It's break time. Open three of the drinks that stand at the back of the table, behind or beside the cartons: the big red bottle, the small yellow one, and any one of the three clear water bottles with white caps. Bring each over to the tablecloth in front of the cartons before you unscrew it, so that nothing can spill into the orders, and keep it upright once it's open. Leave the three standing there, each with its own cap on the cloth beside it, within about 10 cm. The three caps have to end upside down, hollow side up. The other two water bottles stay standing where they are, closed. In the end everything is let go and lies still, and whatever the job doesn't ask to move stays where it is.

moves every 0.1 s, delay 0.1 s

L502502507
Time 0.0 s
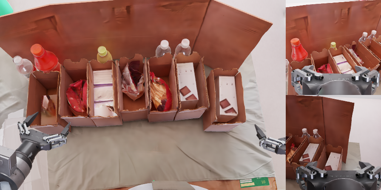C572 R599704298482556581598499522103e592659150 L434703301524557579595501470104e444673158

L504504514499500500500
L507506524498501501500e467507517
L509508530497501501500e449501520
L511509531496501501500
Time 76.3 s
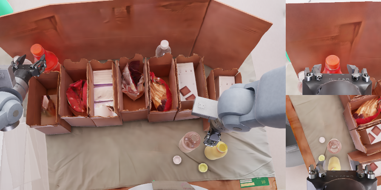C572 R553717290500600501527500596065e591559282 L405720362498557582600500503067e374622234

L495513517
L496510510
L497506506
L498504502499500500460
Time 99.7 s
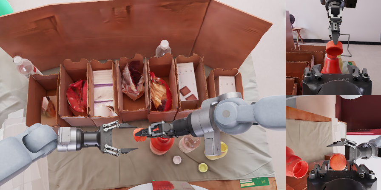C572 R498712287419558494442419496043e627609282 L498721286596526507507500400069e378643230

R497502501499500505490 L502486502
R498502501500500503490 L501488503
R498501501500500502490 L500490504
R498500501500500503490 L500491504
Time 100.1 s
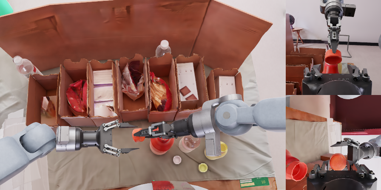C572 R497712287416554494446416496043e627612282 L498718285596526507507499400069e377641229

R498500501 L500491504
R498501501500500502490 L501491505
R498500501500500503490 L501491505
L500493505
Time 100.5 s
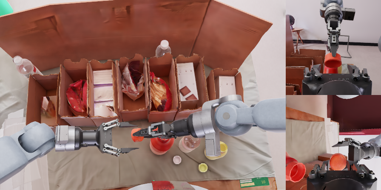C572 R496712287414551494449414496043e627613282 L499715285596526507507499400069e377640229

L500495505
L500497504
L500497504
L499497504
L499497504
L500498503
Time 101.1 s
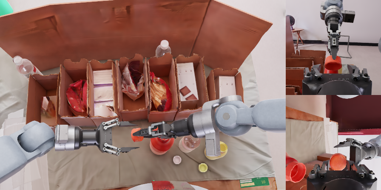C572 R496712287414550494450413496043e627614282 L499714286596526507507500400069e377639229

L500499502
hold
hold
hold
L499498500500500500487
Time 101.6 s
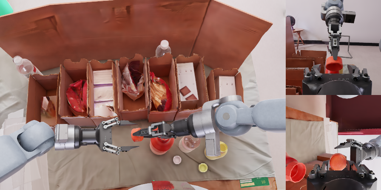C572 R496712287414550494450413496043e627614282 L499714286596526507507500400069e377639229

L498497500500500500487
L499498499500501500460
L500499499500501500460
L500500500500500500460
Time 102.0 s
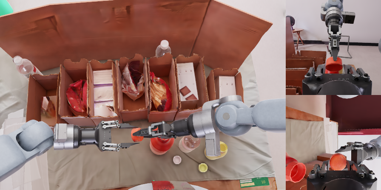C572 R496712287414550494450413496043e627614282 L498713286596526507507500400046e376638229

L500500500500500500460
L500500500500500500460
L500500500500500500460
hold
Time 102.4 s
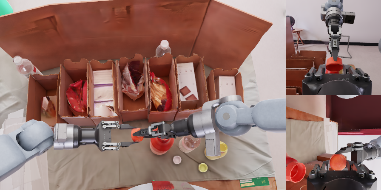C572 R496712287414550494450413496043e627614282 L498713286596526507507500400043e376638229

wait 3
R500500500500500500522
R500500500500500500522
R500500500500500500520
R500500500500500500507
hold
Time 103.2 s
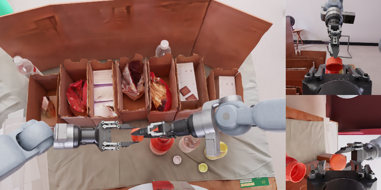C572 R496712287414550494450413496063e628614282 L498713286596526507507500400043e376638229

hold
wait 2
R512493501
R525486502
R522486503 L501507497501500502490
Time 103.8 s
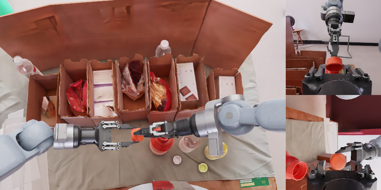C572 R500711287414550494450413496063e630612279 L498713286596526507507500400043e376638229

R514490502 L502515494502501504490
R515490501 L504524488502502507490
R519489503 L505531486503502509490
R520487504 L506532485505503509490
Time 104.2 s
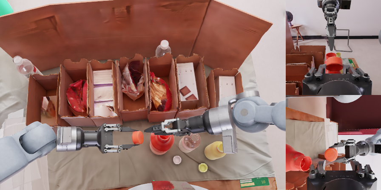C572 R507706288414550494450413496063e636608272 L498720284594534507505505400043e377640229

R520487504 L506532484506503509490
R521487504 L505532484508504510490
R521487504 L506531483508505510490
R520487504 L506531485509506510490
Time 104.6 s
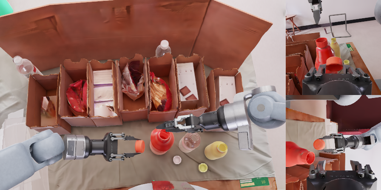C572 R516701290414550494450413496063e641605262 L500734279588546507499517402043e378643229

R520487504 L506532485509507510490e506518495
R520488505 L506532487510508509490e508520495
R521488506 L506532489510508509490
R522488506 L504534491510508510490
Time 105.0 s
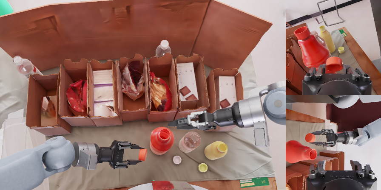C572 R524696291413550493450413496063e645603253 L502747274582558506484531406043e381650228

R521488506e506492481 L505534490510510510490
R521488506e504491484 L505534492511511509490
R522488506 L505533495512511508490
R513493505 L504534496512511507490
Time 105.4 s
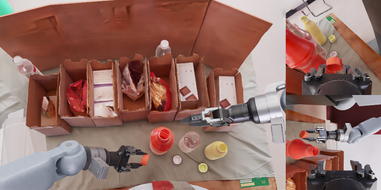C572 R534691293414550493450413496063e648600245 L504763271573568505464545419043e385659229

R504497503 L505535496512512505490
Re495487508 L504535498512513503490e515523499
Re493483511 L503535499513513502490e515522499
L500522499515515502490
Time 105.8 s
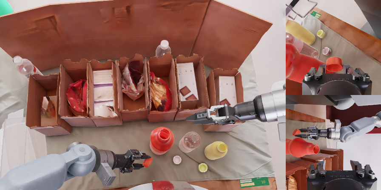C572 R535690294413549494451413496063e648599243 L506774271571570505449556435043e390666231

L498510497518519503490
L499501501525525503490
Re491481513 L500500499530531503490
Re489477516 L500500498532533503490
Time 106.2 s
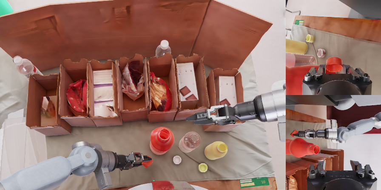C572 R535690294413549494451413496063e647597245 L506778271570571505432569476043e391668233

L500500498532533503490
L500500498532533503490e499497506
Re490484512 L500499499532533503490e499497506
Re488480515 L500500499532532503490
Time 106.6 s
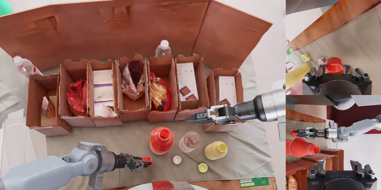C572 R535690294413550494451413496063e645593248 L506778271570571505435561545043e391666237

L500500499533533503490
L500500498532533503490
Re489484512 L500499498532533503490
Re487482514 L500500498527527503490
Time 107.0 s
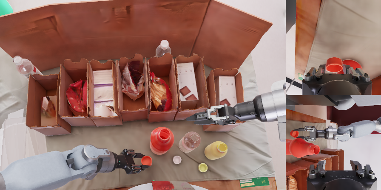C572 R535690294413549494451413496063e643588251 L506778272571571506474518595043e390664241

L500500498521522502490
L503509499510512501490
Re489487511 L505519500502503501490
Re487485513 L506525499e514511517
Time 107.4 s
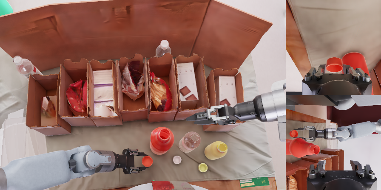C572 R535690294413549494451413496063e640585254 L508781272571571505493500600043e392665245

L504526498e514510520
L502520500
L500515501
Re489489510 L500509499
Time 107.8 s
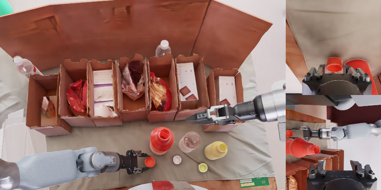C572 R535690293414550494450413496063e638582256 L510788272570571505493500600043e396668250

Re488488511 L500506498e504498514
L500503497500500500522e503496513
L499501500500501500522
L499501499500500500520
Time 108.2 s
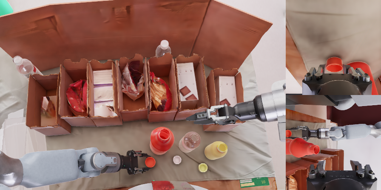C572 R535690293414550494450413496063e636580258 L510789272570571505493500600050e398668253

L499501499500500500507
L499501498
L500501498
hold
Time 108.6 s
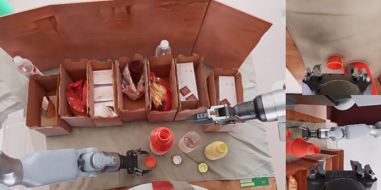C572 R535690293413550494450413496063e636580258 L510789272571571505493500600063e397667253

L495490499
L490479498
L486470499
Re494495506 L487466499e481471500
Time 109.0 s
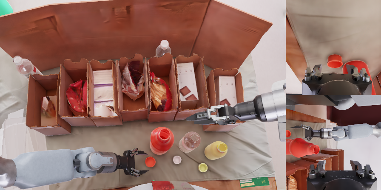C572 R535690294413550494450413496063e635579259 L506785271570571505493500600063e394664252

Re493494507 L487468499e483471501
L486469500
L484468498
L484470498
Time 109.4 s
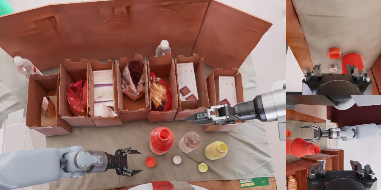C572 R535690294414550494450413496063e634578260 L500773271570571505493500600063e387653251

L487473499
Re493494506 L489478499
Re492494507 L490482500
L495488500
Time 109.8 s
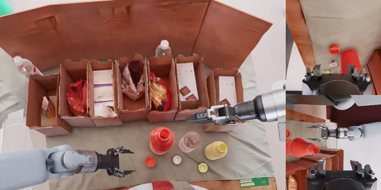C572 R535690293414550494450413496063e633577261 L493763270570571505493500600063e381643246

L496490501e497489501
L496490501e497489501
L494491502
L496492500
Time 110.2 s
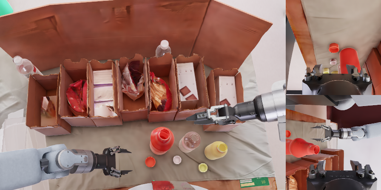C572 R535690293414550494450413496063e632577261 L491760270570571505493500600063e380639245

L497493500
Re494496505 L498494500
Re494496505 L497494500
L497494500
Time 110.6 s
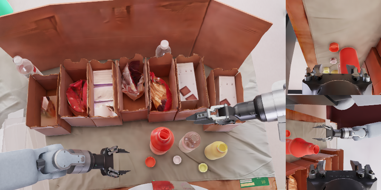C572 R535690294413550494450413496063e631576262 L489757270570571505493500600063e379637244

L498495501
L500497501
L501498501e500497504
L501498501e500497504
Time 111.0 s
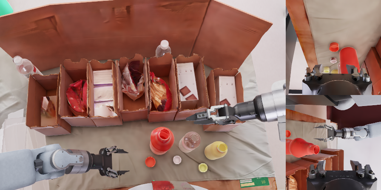C572 R535690293414550494450413496063e631576262 L488756269570571505493500600063e378636243

L501498502
hold
hold
hold
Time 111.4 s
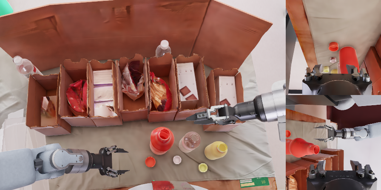C572 R535690294413550494450413496063e631575262 L489756270570571505493500600063e378635243

hold
hold
hold
hold
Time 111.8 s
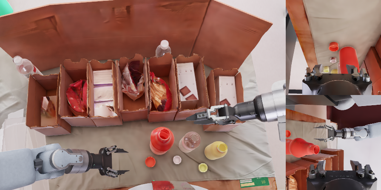C572 R535690294413550494450413496063e631575262 L489756270570571505493500600063e378635244

hold
hold
hold
hold
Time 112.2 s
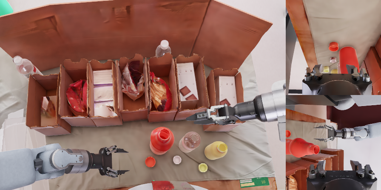C572 R535690294413550494450413496063e631575262 L489756270570571505493500600063e378635244

hold
hold
hold
hold
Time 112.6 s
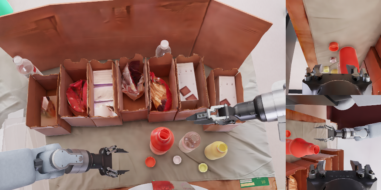C572 R535690294413550494450413496063e631575262 L489756270570571505493500600063e378635244

hold
hold
hold
hold
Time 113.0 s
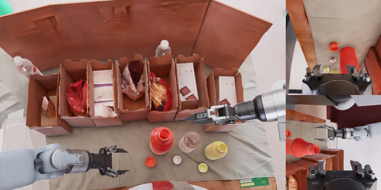C572 R535690294413550494450413496063e631575262 L489756270570571505493500600063e378635244

done
